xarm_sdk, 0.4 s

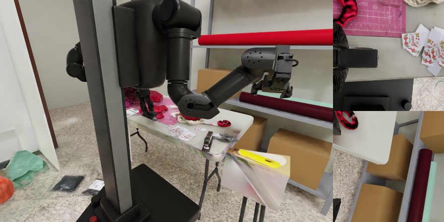R 374 -456 247, 76 28 -59, 35 -94 0, 92. L 128 123 62, 4 -41 -91, -100 -9 0, 28. Camera -487 -668 468, 65 67 -36, 72 -70 0
right.set_servo_cartesian([374.4, -455.6, 247.1, 179.7, -54.1, 20.8])
right.set_gripper_position(850)
left.set_servo_cartesian([128.1, 123.1, 62.3, -180.0, -24.1, -84.6])
left.set_gripper_position(256)

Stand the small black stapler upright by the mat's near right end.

left.set_servo_cartesian([129.8, 108.4, 30.7, -180.5, -25.1, -83.8])
left.set_gripper_position(114)
